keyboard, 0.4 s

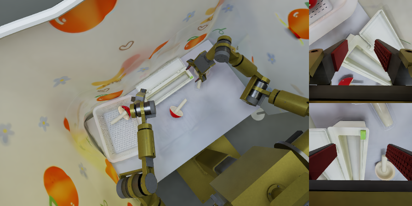R 224 1205 351, -26 95 -17, 58 1 -82, 83. L -68 1202 214, 6 94 34, 19 -34 92, 48. Camera 1334, 0 99 15, 100 0 0

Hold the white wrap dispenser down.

R> d3 f6 x51 L> d5 f7 s1 e1 x48
